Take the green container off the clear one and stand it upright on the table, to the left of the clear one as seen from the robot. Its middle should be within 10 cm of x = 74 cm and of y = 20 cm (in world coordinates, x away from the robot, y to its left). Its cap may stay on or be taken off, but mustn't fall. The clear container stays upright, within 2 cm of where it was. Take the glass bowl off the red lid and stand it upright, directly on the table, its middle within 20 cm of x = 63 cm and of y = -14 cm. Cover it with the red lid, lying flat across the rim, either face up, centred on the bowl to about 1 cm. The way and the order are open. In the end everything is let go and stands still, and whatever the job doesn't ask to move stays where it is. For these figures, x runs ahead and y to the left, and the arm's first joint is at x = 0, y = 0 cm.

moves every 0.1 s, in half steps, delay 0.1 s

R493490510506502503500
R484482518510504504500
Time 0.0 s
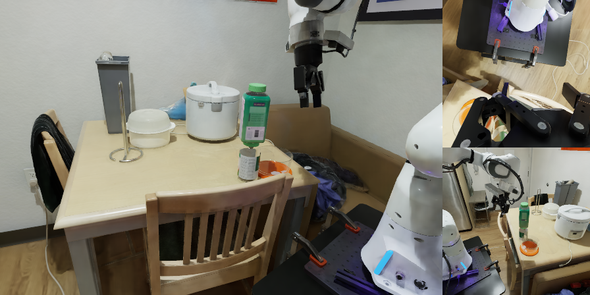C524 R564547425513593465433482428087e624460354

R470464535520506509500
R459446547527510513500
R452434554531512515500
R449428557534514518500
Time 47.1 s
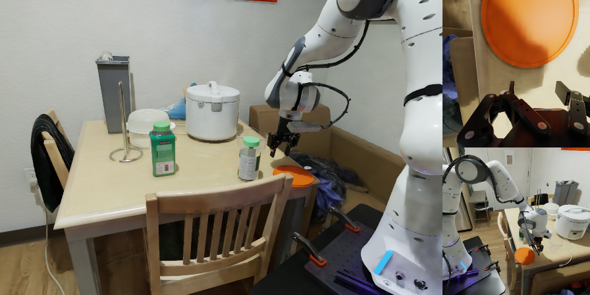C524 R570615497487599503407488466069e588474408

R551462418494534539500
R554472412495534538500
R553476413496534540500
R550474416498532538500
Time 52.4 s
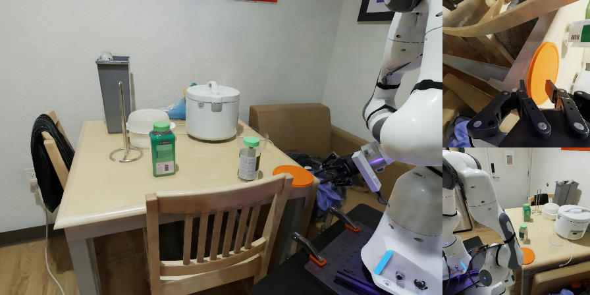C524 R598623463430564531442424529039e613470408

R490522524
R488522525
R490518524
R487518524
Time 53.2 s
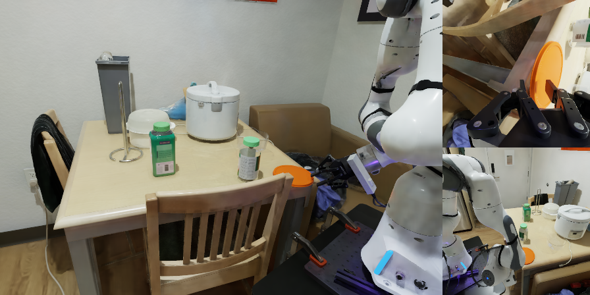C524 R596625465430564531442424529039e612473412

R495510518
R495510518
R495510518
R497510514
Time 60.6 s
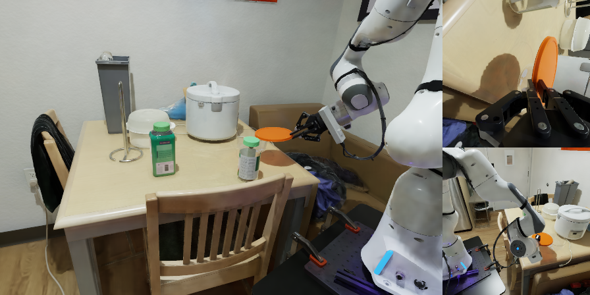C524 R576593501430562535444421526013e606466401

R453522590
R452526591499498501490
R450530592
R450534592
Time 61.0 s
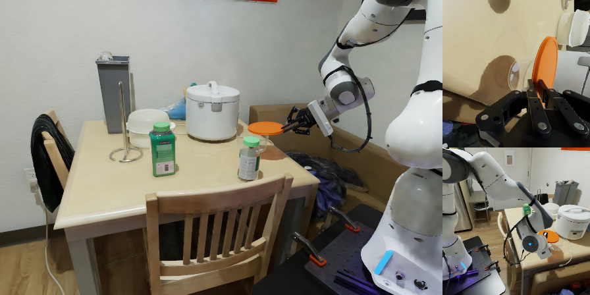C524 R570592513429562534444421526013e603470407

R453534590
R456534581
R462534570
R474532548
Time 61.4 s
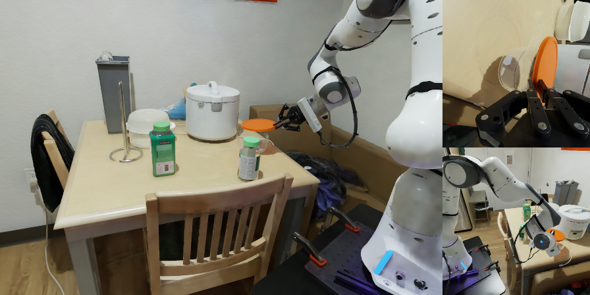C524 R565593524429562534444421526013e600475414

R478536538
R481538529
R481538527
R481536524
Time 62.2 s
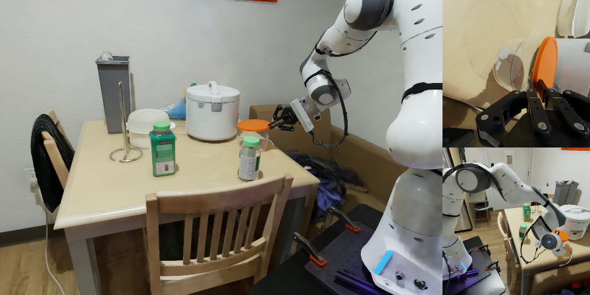C524 R562597531429562534444422526013e597480420

R490540504
R490534504
R490528504
R490524504
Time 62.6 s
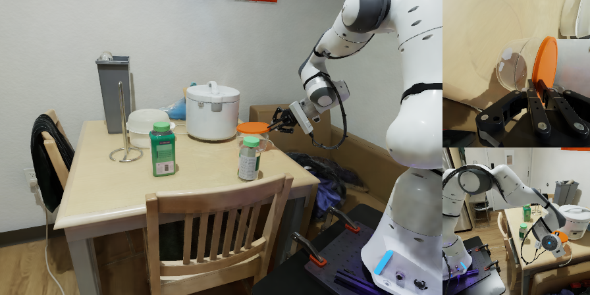C524 R562600531430563533443422527013e597482421

R490520504
R491518505
R496512504
R501506504
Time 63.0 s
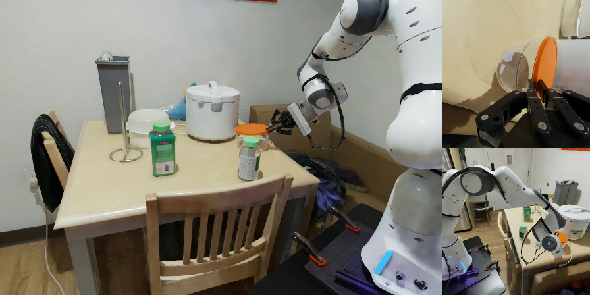C524 R560602532429562533444422527013e597483423

R503500503
R501496501
R500494500
R497496497
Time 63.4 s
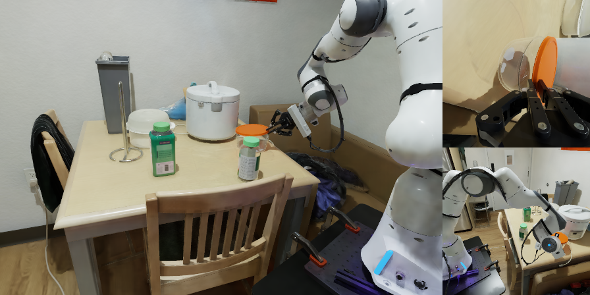C524 R561603533429562534444421527013e597484423

R499496496
R499498496
R499498496
R499498496
R499498496
R499498496
R500498497
R500498497
R500498497
R500498497
R500498497
R500498497
R500498497
R500498497
R500506494500500503490
R499516493501500504490
R499522493
R499526493501500504490
R500528497
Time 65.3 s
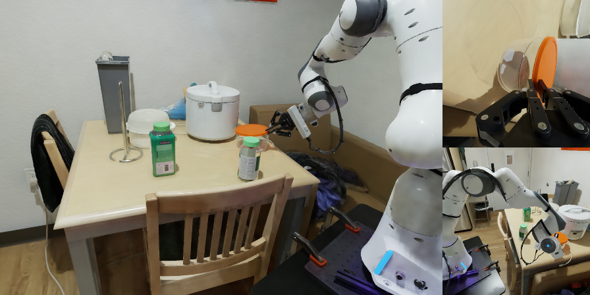C524 R560604532428561534445421526013e597484423

R501526499
R503526500
R504522501
R506520500501498504490
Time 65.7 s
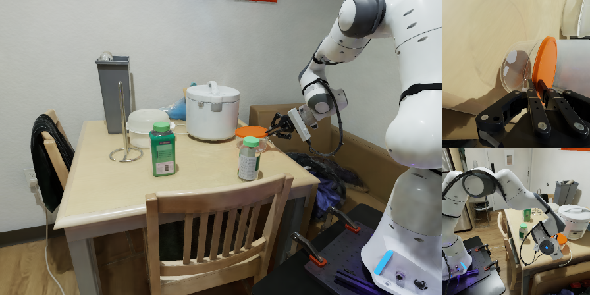C524 R560606531428560535446420526013e597485424

R508518500
R508520500501500507490
R508520500501500507490
R506522500501500507490
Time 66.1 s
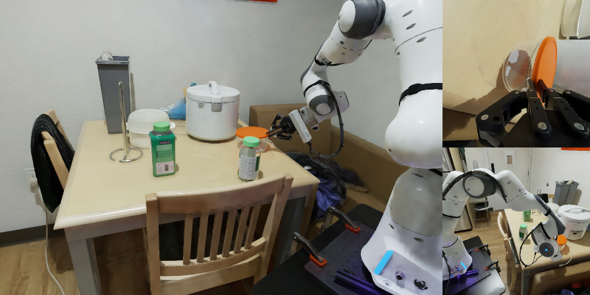C524 R561607531427559535447419525013e597485425

R503522500503500509490
R501524501504500507490
R501524501504500507490
R501522501503498506490
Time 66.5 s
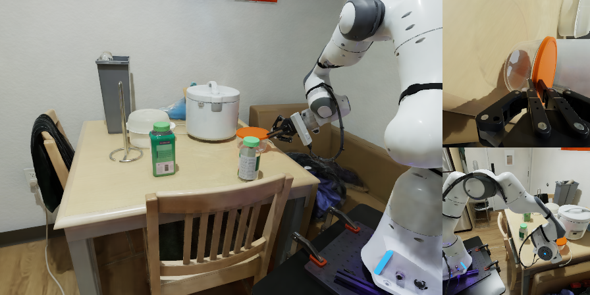C524 R562608530425556536450417524013e598486426

R500518503
R501516504
R501514504
R501514504
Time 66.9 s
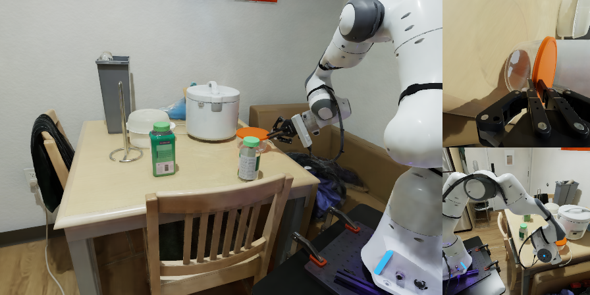C524 R562609530424554536451416523013e599487427

R501514504
R501514504
R501512504
R501510504
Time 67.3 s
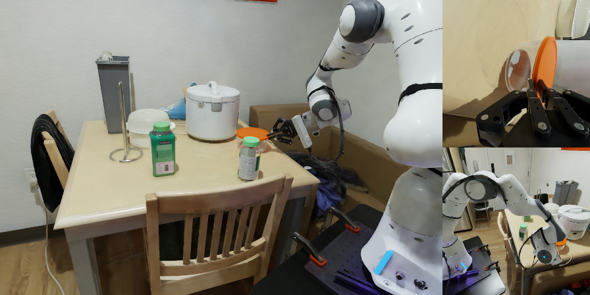C524 R562609530423553536452415523013e600488427

R500510503
R501508501
R500508500
R500504500
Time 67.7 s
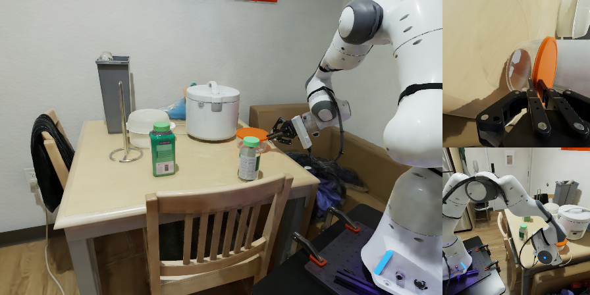C524 R562610531423553536452415523013e600488428

hold
R500496500499502499540
R500496500499502499540
R500496500499502499540
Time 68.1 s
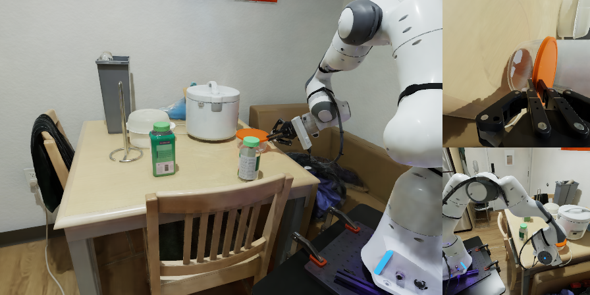C524 R562611531424553536452416523022e599489428

R500494500500500500540
R499492499500500500540
R500492500500500500540
R500492500500500500539
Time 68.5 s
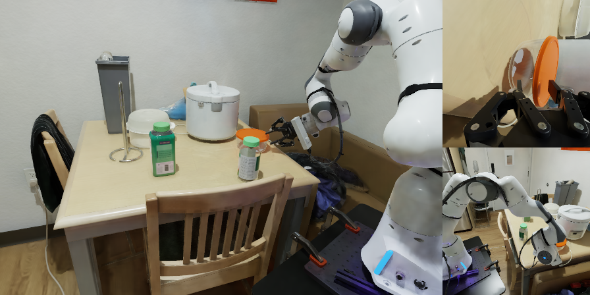C524 R562611531424554536451416523052e599489428

R501492499500500500530
R511486495500500500522
R520480489499500501513
R537464481
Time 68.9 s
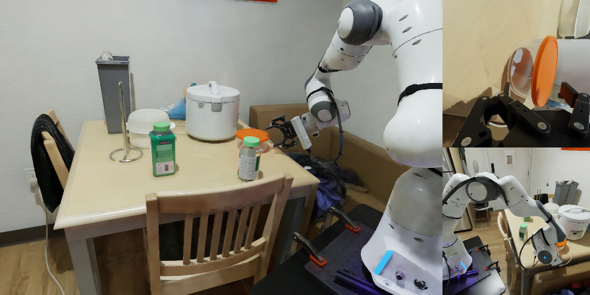C524 R562610531424554536452416523087e600488428

R552452470
R556436460
R553422454
R545414451
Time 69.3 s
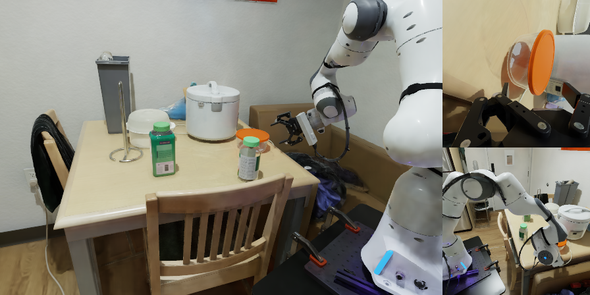C524 R568605531425555538451416523087e601485425

R538410450
R535412450
R535414450497496503500
R523438455497496503500
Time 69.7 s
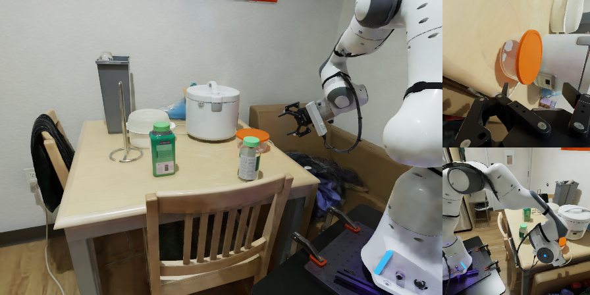C524 R575593529425555538451416523087e604478418

R514462459496496504500
R505484465497496506500
R501498469496496504500
R502502473496494504500
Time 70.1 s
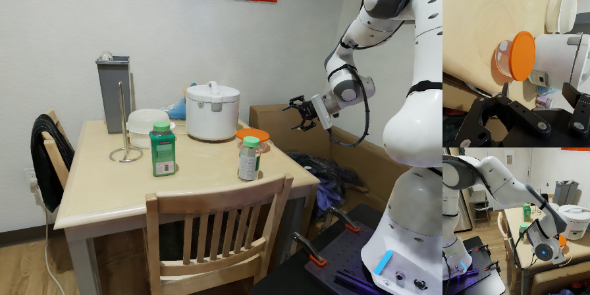C524 R577587527425555538451416523087e605474414

R502498476497494503500
R502496482
R503494489
R502494493
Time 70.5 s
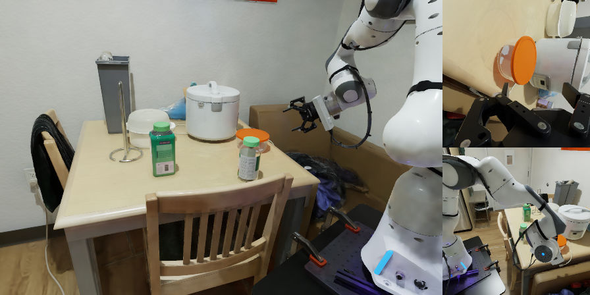C524 R577588524424554536451416524087e606474413

R500496497
hold
hold
hold
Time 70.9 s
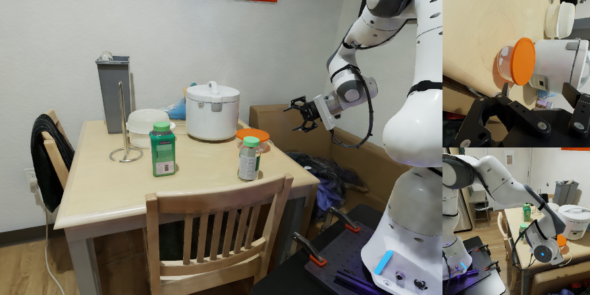C524 R577587523424554536451416523087e606473413

hold
hold
hold
hold
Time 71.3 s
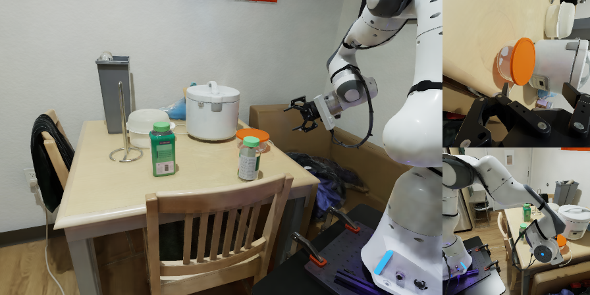C524 R577587523424554536451416523087e606473413

hold
hold
hold
hold
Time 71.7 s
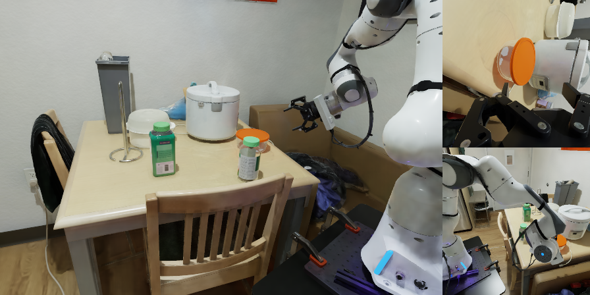C524 R577587523424554536451416523087e606473413

hold
hold
hold
hold
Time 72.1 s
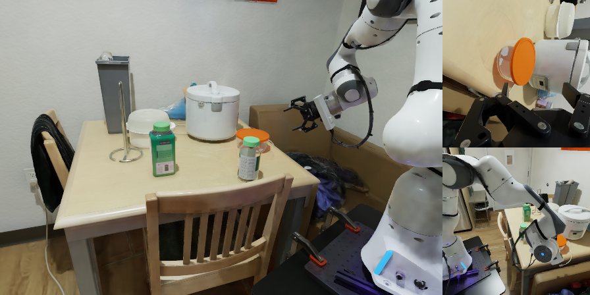C524 R577587523424554536451416523087e606473413

done
